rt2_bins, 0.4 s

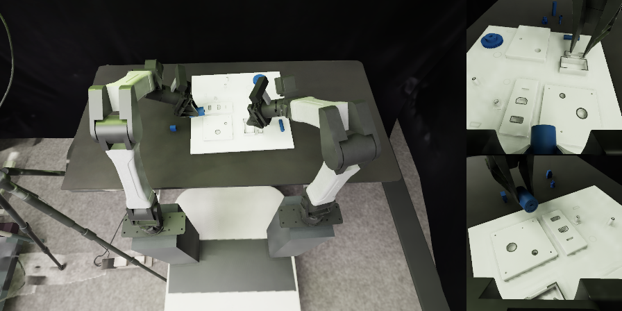R 345 -88 62, 35 74 -57, 90 -44 -3, 28. L 399 116 66, 9 -83 -55, -99 -12 3, 29. Camera -192 2 830, 46 -2 -89, -6 -100 -1

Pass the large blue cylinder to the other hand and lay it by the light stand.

0 114 100 125 127 129 70 160 135 173 127 128 128 174 193
